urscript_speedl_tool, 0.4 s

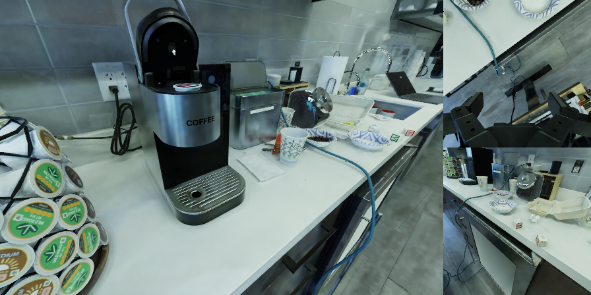R 556 49 451, 0 100 -3, 100 0 0, 85. Camera 353, 0 48 88, 100 0 0

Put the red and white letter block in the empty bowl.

speedl(in_tool([0.207, 0.157, 0.119, 0.01, 0.01, -0.20]), a=5)
rq_move(0)
